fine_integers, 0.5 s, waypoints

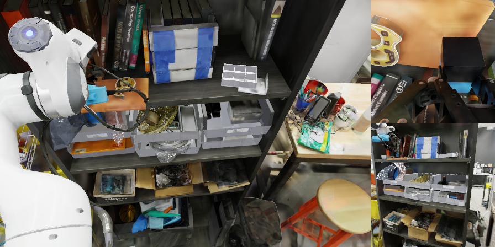R 501 381 561, 54 20 -82, -36 93 -1, 37. Camera -16 3 1053, 63 8 -77, 13 -99 1
50149,38070,56069,-4649,24878,1405,3694

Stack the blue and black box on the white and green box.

50791,37953,58409,-4513,24992,1403,0
